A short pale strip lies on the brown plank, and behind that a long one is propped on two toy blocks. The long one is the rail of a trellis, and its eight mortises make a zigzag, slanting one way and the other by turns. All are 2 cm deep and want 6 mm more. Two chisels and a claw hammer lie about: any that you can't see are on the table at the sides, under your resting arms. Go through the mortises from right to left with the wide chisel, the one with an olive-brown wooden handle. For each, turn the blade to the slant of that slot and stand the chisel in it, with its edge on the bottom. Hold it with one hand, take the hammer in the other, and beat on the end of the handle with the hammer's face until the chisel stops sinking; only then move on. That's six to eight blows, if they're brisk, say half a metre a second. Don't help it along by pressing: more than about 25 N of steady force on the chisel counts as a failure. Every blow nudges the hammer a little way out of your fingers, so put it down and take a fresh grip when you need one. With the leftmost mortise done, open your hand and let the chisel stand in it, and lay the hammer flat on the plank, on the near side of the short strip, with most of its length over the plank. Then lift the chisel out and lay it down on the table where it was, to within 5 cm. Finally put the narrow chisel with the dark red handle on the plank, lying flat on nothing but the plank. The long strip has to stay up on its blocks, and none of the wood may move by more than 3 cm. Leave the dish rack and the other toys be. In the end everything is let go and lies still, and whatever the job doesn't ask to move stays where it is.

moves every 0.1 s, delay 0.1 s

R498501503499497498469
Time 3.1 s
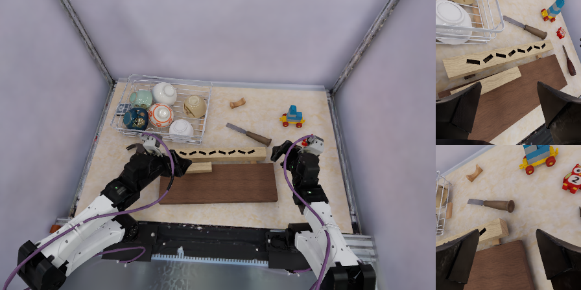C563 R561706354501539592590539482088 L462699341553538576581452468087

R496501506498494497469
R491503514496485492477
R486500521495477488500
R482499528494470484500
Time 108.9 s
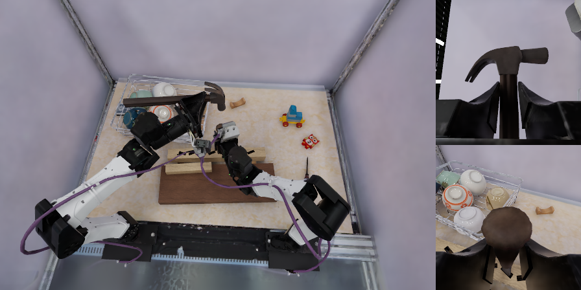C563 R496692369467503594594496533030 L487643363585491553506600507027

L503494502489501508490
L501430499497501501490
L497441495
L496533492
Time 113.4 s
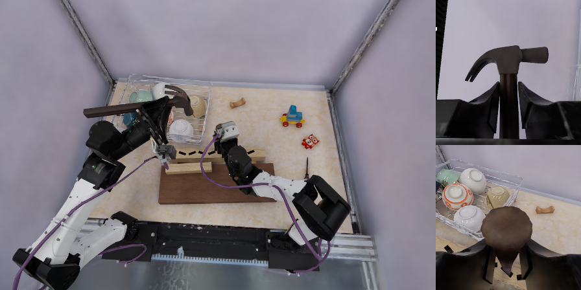C563 R496693369467504594594495533030 L460637355579493561512599494027

R502501507495501502490 L462587514455485483490
R501502509494501502490 L458583512456483481490
R501503510493501502490 L457578507458482479490
R501503508494500502490 L456574505459481478490
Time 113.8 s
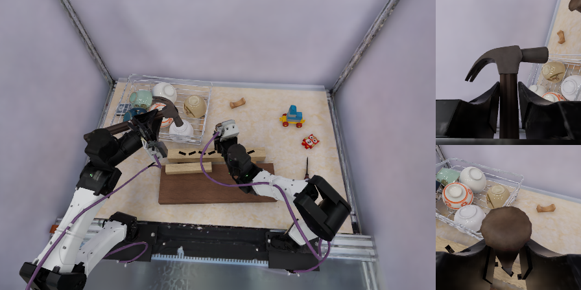C563 R496693370467508594594497533030 L447655357569505572531588464027

R501503507495500502490 L457574503459481478490
R500502504497500502490 L458576501459482477490
R500502503 L460579499458483476490
R500502502498500501540 L461581496458483475490
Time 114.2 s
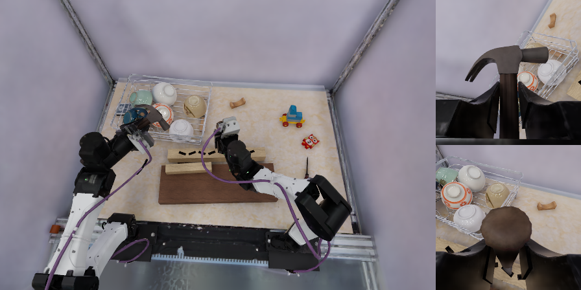C563 R496693371467510594594499533030 L435666359556514582553570452027

R500502502498500501540 L463580493458484474490
R500502502499500501539 L465581492457484473490
R501506501498500499506 L466583490457485472490
R503509495498500498500 L470585489458486472490
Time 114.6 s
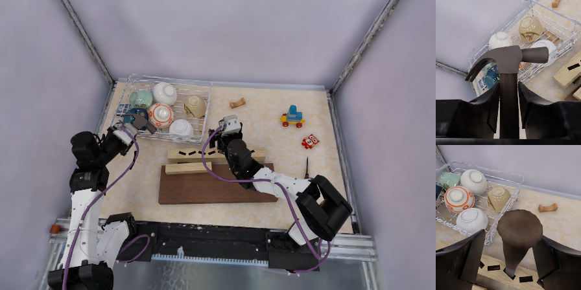C563 R496691371467508594594502533070 L418682359541531586577539449027

R505508489498500498500 L474584487460487472490
R510505477 L483589489468491476490
R516504467498499499500 L490594491474495479490
R520500466496497500500 L500593491481500483490
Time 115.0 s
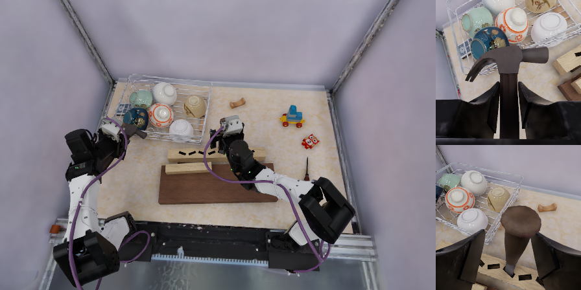C563 R498689368466508594594503534070 L407701360533547582589515456027

R521496471494495502500 L505585493487502486490
R517498482494495502500 L509570494493503489490
R512507488493495501500 L511558495496504491490
R506521493492496497500 L511553494497504491490
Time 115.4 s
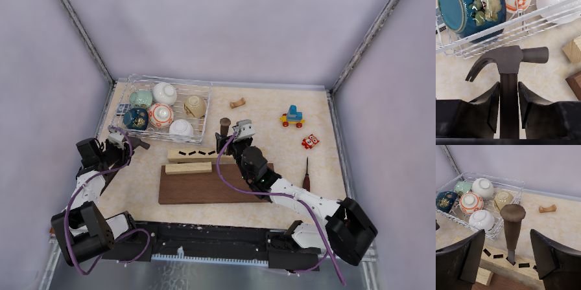C563 R503680361462503593592510537070 L405720360533552579590507457027

R501530495492497495500 L512552492496504491490
R499529495493497494500 L514548489495504491490
R500525496495498495500 L514543487494504491490
R501523497496499495500 L515534486495504491490
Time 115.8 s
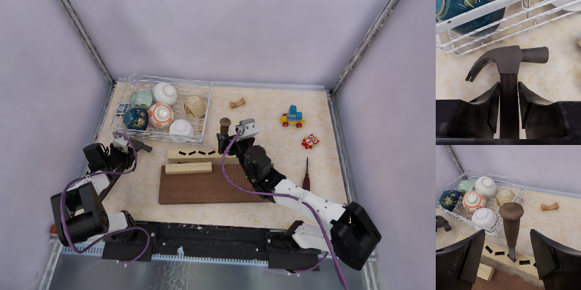C563 R503681360460506591591512539070 L405732362533551579590508457027

R502522497496500495500 L515529486494504491490
R502519498497500496500 L516527483493504490490
R501512500498500497500 L517526481492504489490
R500507501 L518527479491504489490
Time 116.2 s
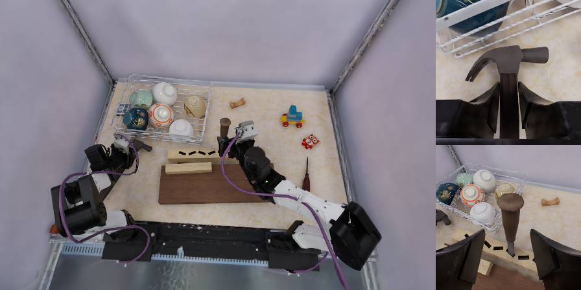C563 R504685359460510591591511539070 L404733364533548581590512457027

R499504501 L519527477490504488490
R499502501 L519528476489504488490
L519528476488504488490
L518528476488503488490
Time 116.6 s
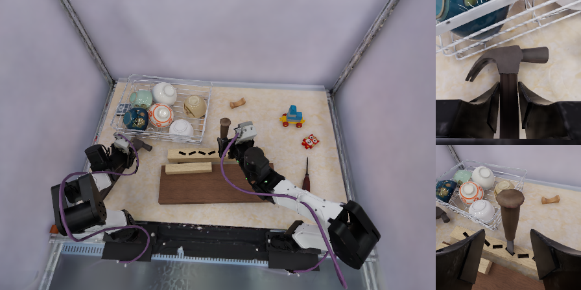C563 R504686360460511591591510539070 L404733364534547582589512457027

L517526477489503489490
L514519482491502491490
L510509490494502494490
L506502496498501497490
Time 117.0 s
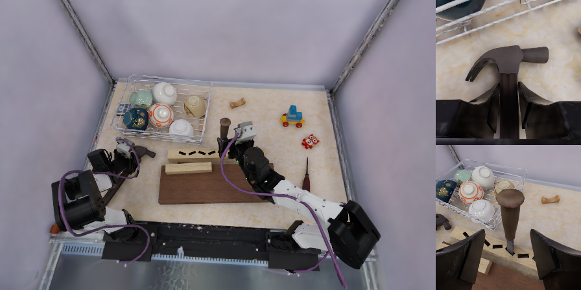C563 R504686360460511591591510539070 L408739358539552576589500455027

L503499499
L501499501
hold
hold
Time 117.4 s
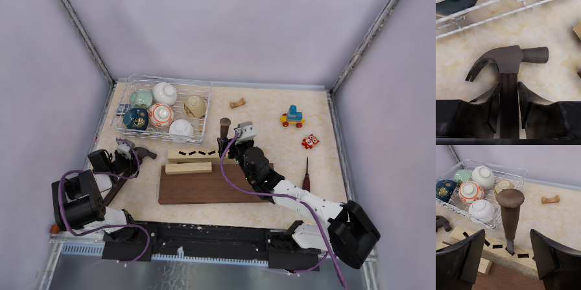C563 R504686360460511591591510539070 L408740358540552576589498455027

R497499507 L500499501500501501522
R494500513 L500499501500501501522
R488499526502499502500 L500499501500501501521
R483493537504498504500 L497504498497498501500
R482485535506497506500 L496509494495497501500
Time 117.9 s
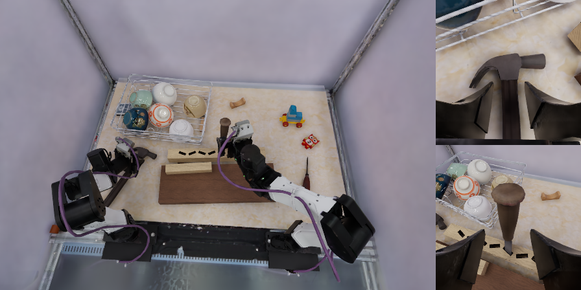C563 R502692365461516591592508538070 L409737360542547577588500452048

R484481527507497507500 L496510494494497501500
R488477514507497507500 L496507493500497499500
R492476507507497506500 L496504494505497497500
R495478505506498505460 L496500494512498495500
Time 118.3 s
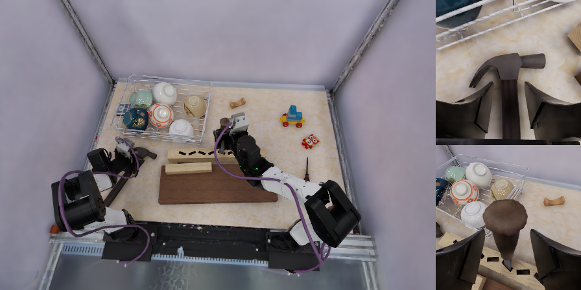C563 R499692371459514590591510540070 L408737360541547578588501453048

R496480504505499505460 L498498493515499492500
R497482504505499504460 L502498495512501493500
R497482504505499504469 L504495499509502495500
R497482504504499504470 L504493501507502498500
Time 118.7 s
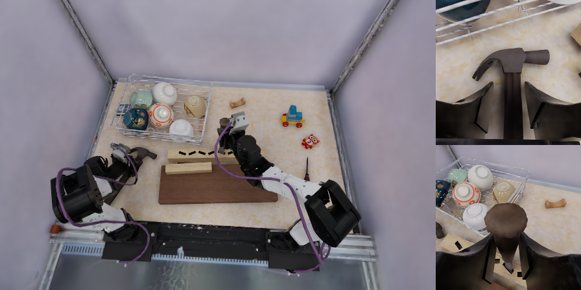C563 R499692371458513590591510541031 L407737359542536583589501455048

R497483504504500504470 L504497498503501497500
R497483504504500504470 L504503495500500497500
R498483503504500504490 L505507493498500496500
R499485502504500504490 L504507493498500497500
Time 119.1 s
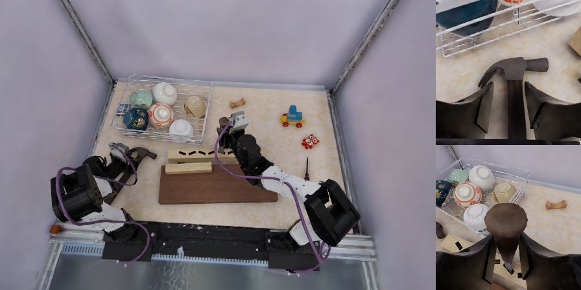C563 R499691372457512590590510542031 L407735360543532585589503454048

R499486502503501504490 L502505495
R500487501503501504490 L500502498
R500487501503501504490
R500489501503501503490
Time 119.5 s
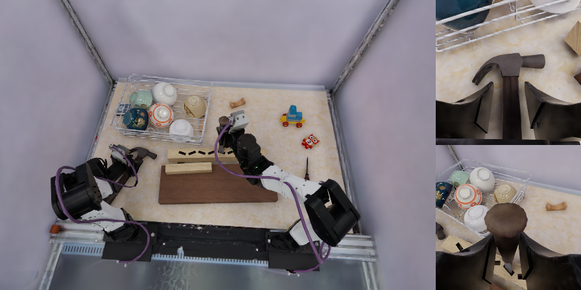C563 R498690372457511590590510542031 L408736358543532584589501454048

R500491500502501503490
R500493500
R500495499
R500496499
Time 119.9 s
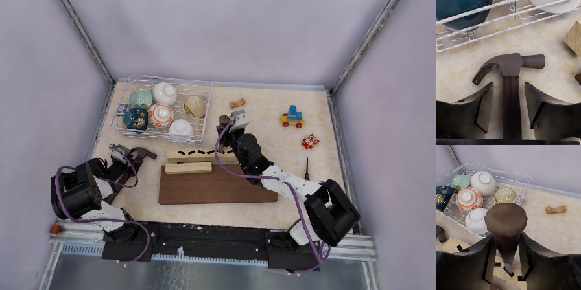C563 R498689372457509590590510542031 L408736358543532584589501454048

R500497499
R501498499
R501498499
R501498499
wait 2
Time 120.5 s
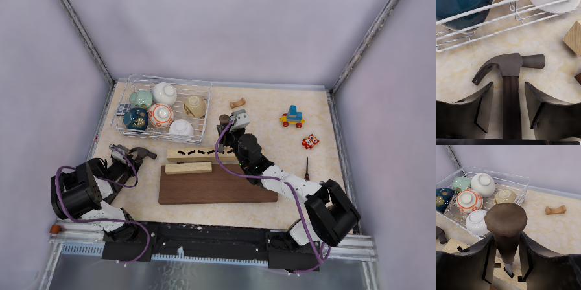C563 R499688372458508590590511541031 L408736358543532584589501454048

R499502500
R499503500
R499503500
R501500500500500500490 L502506501
R502496499501500501490 L504513501
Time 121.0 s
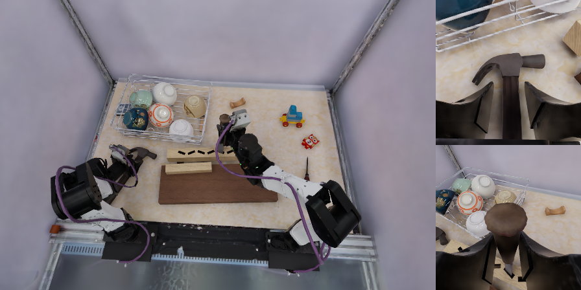C563 R499687372458507590590511541031 L408736358543532584589500454048

R503491498502500501490 L504516502
R504487497503499502490 L503513504
R507481496504499503490 L502506505
R508480495504499503490 L502507502
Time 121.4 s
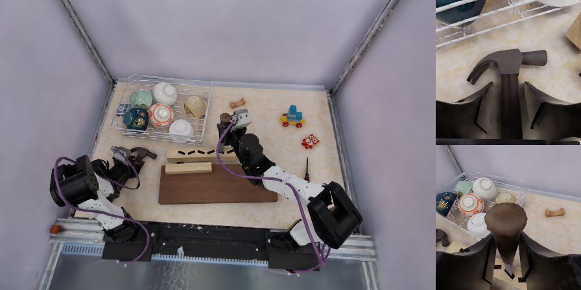C563 R499684372458504591590513541031 L408740359545531584588501453048

R509484494504499502490 L501507500497497500500
R508489494503499500490 L501507499496497499500
R505497494 L501507498496497499500
R504504495499499497490 L501507498496497499500
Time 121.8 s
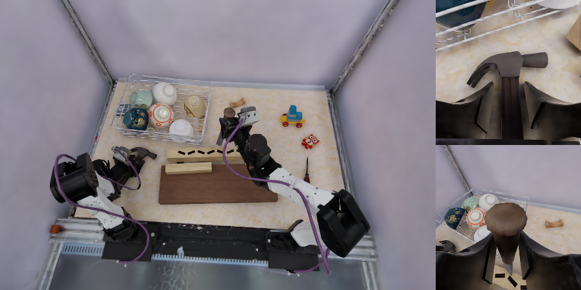C563 R502672371458493591589516542031 L408740359544530584588502453048

R503511497498499496490 L501507498496498500500
R501516498497499495490 L500507498496498500500
R500519499497499494490 L500507497497498499500
R500519499496499494490 L501507497497499499500
